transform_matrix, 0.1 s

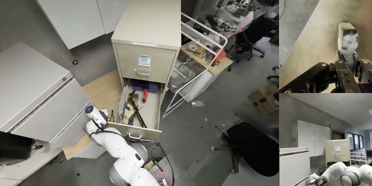R 747 83 42, -3 -9 -100, 82 57 -8, 15. Camera 284 -8 1178, 42 -28 -86, -55 -83 0
matrix: -0.576 0.817 -0.034 0.747 0.816 0.572 -0.086 0.083 -0.051 -0.077 -0.996 0.042; gripper: 0.015

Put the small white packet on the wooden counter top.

matrix: -0.570 0.821 -0.031 0.747 0.820 0.566 -0.080 0.084 -0.048 -0.071 -0.996 0.039; gripper: 0.044
